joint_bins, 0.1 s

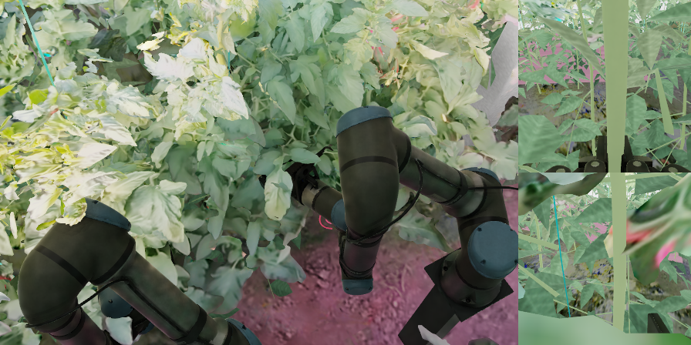R joints -27 -138 -135 66 47 20, 518 -71 679, 92 25 -31, 26 -97 0, 55. L joints -60 -137 -139 73 52 18, 586 372 693, 94 -19 -29, -21 -98 -4, 11. Camera -238 353 2193, 43 -23 -88, -47 -88 0

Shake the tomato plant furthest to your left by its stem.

128 128 128 128 128 128 159 124 129 136 120 132 126 0
